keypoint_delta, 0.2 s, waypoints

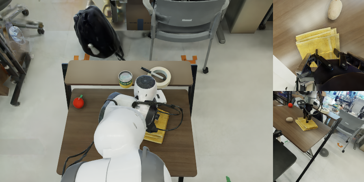R 27 1004 434, 0 100 0, -89 0 46, 71. Camera 1034, -1 86 51, 100 1 0

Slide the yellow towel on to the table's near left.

R462515533498500502506501498
